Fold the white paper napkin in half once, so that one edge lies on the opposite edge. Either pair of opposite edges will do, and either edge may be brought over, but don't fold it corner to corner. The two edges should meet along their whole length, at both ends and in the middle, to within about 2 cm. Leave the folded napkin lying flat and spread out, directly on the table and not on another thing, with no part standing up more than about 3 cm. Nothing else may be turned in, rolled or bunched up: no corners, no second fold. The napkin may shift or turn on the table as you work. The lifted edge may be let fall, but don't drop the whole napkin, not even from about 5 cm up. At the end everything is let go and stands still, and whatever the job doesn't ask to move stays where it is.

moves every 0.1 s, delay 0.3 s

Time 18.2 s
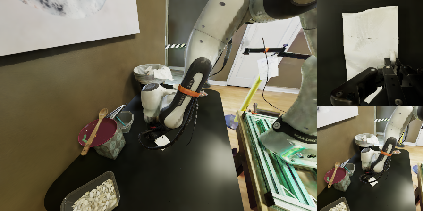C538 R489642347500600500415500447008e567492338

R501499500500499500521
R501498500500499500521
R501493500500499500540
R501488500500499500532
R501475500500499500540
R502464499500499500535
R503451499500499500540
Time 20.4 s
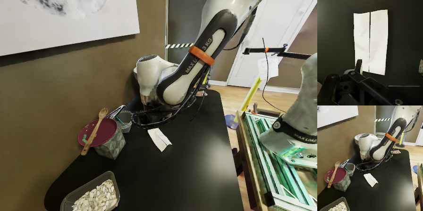C538 R489615347500600501416501446088e581476334

hold
hold
hold
hold
hold
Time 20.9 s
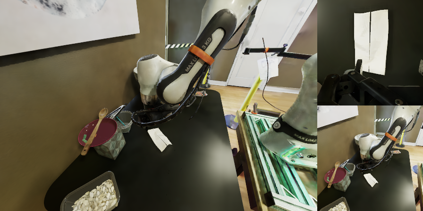C538 R489615347500600500416500446088e581476335

hold
hold
hold
hold
hold
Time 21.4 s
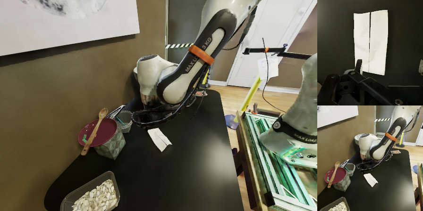C538 R489615347500600500416500446088e581476335

hold
hold
hold
hold
hold
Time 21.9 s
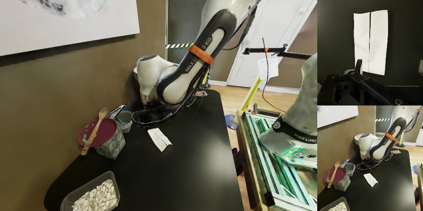C538 R489615347500600500416500446088e581476335

done
